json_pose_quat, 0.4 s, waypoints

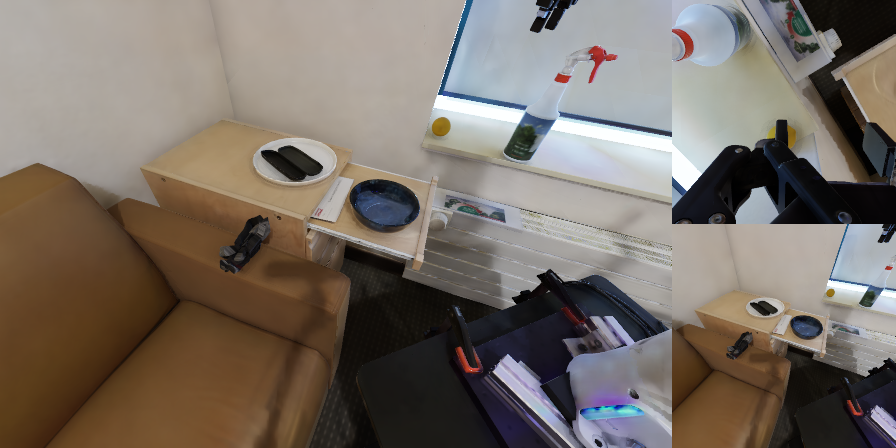R 599 -275 401, 7 0 -100, -25 97 -2, 60. Camera 66 415 488, 65 -28 -71, -34 -94 6
{"arm": {"position": [0.599, -0.275, 0.401], "rotation": [0.032, -0.126, 0.991, -0.006], "gripper": 0.060}}

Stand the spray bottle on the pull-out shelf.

{"arm": {"position": [0.590, -0.338, 0.406], "rotation": [0.017, -0.121, 0.993, -0.004]}}
